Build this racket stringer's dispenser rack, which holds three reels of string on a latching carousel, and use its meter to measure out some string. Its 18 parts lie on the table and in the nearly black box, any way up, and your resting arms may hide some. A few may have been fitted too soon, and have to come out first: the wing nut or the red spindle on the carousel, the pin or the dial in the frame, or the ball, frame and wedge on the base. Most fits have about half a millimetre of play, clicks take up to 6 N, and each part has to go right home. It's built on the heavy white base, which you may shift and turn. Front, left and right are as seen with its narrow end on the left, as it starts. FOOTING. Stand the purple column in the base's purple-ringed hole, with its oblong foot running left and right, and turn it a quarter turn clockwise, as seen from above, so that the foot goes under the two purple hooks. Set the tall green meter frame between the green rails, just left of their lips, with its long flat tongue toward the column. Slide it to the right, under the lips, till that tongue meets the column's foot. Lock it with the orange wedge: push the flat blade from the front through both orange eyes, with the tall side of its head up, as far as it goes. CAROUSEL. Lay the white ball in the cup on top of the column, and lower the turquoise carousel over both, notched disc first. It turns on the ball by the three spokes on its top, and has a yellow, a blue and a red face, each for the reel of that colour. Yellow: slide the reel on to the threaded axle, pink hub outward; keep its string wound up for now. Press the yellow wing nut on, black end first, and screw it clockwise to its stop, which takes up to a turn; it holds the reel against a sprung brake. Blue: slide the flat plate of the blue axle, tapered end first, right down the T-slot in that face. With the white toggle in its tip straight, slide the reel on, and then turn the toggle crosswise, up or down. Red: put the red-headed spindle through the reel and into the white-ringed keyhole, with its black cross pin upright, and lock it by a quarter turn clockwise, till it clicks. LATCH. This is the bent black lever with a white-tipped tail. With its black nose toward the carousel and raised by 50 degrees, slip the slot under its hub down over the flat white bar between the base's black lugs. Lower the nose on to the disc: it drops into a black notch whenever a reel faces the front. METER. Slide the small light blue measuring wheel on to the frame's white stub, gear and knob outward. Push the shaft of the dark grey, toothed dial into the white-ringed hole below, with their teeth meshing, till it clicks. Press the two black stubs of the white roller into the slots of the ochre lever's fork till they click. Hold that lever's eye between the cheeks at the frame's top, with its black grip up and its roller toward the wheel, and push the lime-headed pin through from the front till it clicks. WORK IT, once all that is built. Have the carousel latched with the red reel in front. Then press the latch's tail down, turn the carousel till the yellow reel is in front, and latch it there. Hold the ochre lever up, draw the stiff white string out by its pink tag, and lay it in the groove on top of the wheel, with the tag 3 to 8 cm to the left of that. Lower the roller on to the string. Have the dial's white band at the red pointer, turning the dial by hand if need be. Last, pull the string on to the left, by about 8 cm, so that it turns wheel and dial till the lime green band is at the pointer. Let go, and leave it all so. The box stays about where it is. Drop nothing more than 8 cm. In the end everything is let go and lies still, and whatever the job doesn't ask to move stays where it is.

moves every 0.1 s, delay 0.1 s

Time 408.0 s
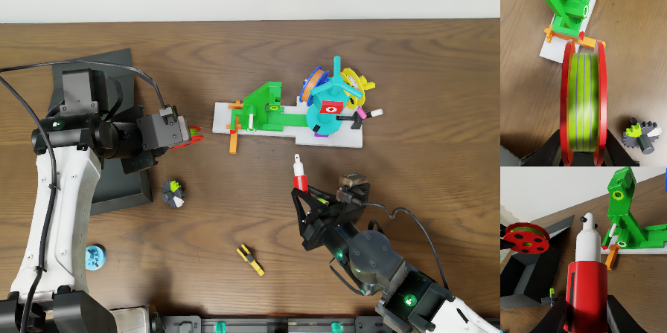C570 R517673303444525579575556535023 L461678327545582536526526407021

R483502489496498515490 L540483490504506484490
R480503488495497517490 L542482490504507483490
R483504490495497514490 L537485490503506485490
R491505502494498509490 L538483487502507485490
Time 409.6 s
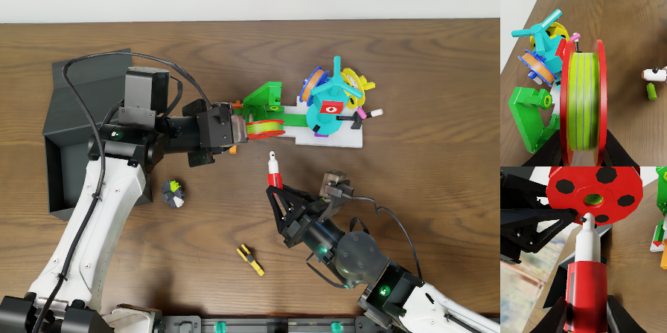C570 R507671303434514574556575536023 L495665326581552527513529405021

L512492487500504495490
L512493487500504495490
L509494488500503496490
L506496489500502497490
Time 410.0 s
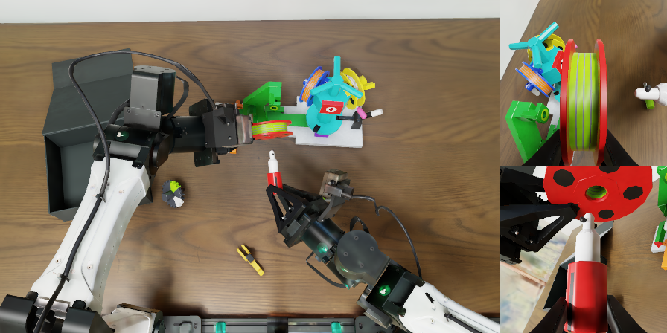C570 R507671304434513574556575536023 L498664325583550525511530405021

L504497490500502497490
L503497490500501497490
L503497490
L503497490
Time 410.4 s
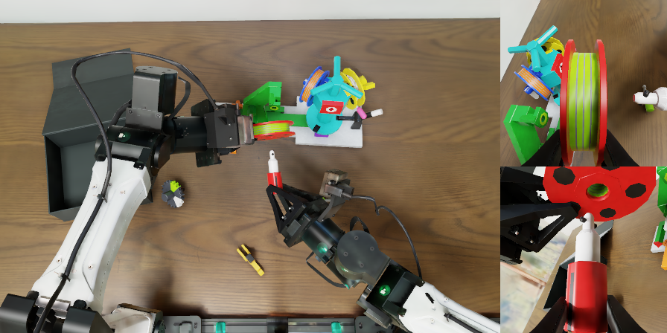C570 R507671304434513574556575536023 L499664324584548525511529405021

L502495492
L501495495
L501497497
hold
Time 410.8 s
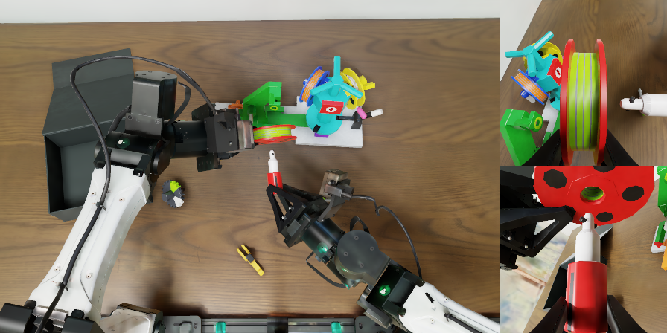C570 R507671304434513574556575536023 L500663322585547524511529405021

hold
hold
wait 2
R501499502
R501498505498500500490
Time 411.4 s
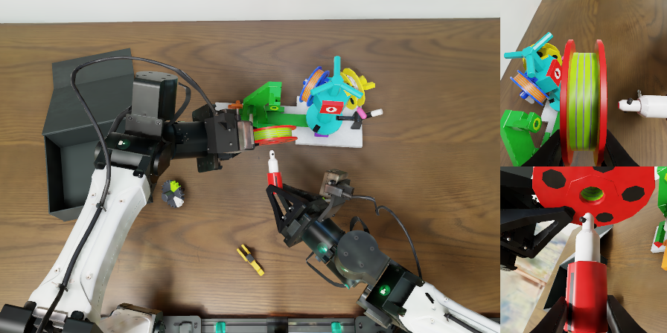C570 R507671304434513574556575536023 L500663322585547524511529405021

R501497507
R500495507498500500490
R500495507498500500490
R499496505498499500490
